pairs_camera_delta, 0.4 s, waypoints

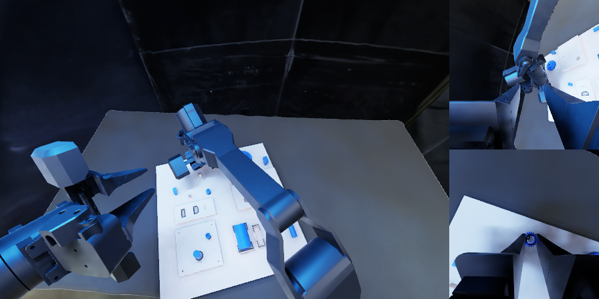R -77 27 597, -22 17 96, 85 -45 27, 12. L -123 51 286, 53 -41 74, 21 91 36, 33. Camera 561, -4 -57 -82

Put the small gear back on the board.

R: position x=+18 y=-9 z=-16 rotation rx=+0.1 ry=+0.9 rz=+1.2 grip=-12 | L: position x=+0 y=+0 z=+0 grip=+2
